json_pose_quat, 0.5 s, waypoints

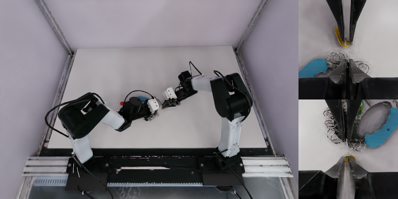R 306 -56 39, -27 86 -44, 90 39 21, 3. L 285 -11 32, 45 -79 -40, -89 -41 -20, 2. Camera -115 -1 853, 49 3 -87, 0 -100 -3
{"right": {"position": [0.306, -0.056, 0.039], "rotation": [0.387, -0.418, -0.739, -0.361], "gripper": 0.003}, "left": {"position": [0.285, -0.011, 0.032], "rotation": [0.221, 0.674, -0.498, 0.499], "gripper": 0.002}}

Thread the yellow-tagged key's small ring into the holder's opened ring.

{"right": {"position": [0.304, -0.055, 0.036], "rotation": [0.383, -0.418, -0.742, -0.358], "gripper": 0.000}, "left": {"position": [0.285, -0.011, 0.033], "rotation": [0.223, 0.672, -0.497, 0.501], "gripper": 0.000}}
